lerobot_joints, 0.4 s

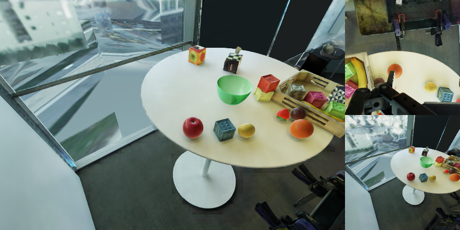R joints -8 -37 -13 -131 -4 84 -10, 286 -123 407, -16 12 -98, 12 99 10, 88. Camera 312 441 511, 59 -39 -71, -56 -83 -1
{"j1.pos": -8.1, "j2.pos": -36.7, "j3.pos": -13.3, "j4.pos": -130.7, "j5.pos": -4.1, "j6.pos": 84.5, "j7.pos": -10.0, "grip.pos": 100}

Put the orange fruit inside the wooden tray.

{"j1.pos": -8.5, "j2.pos": -33.9, "j3.pos": -13.8, "j4.pos": -135.0, "j5.pos": -4.6, "j6.pos": 93.2, "j7.pos": -9.1, "grip.pos": 100}
